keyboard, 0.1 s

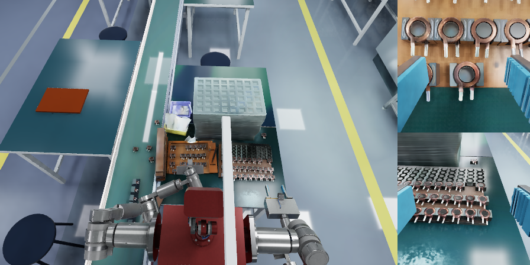R 412 1166 383, 1 34 94, 100 -1 -1, 74. L -35 1282 539, -2 90 44, 100 1 3, 60. Camera 1342, 1 85 53, 100 -1 0

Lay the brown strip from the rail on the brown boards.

L> r1 z8
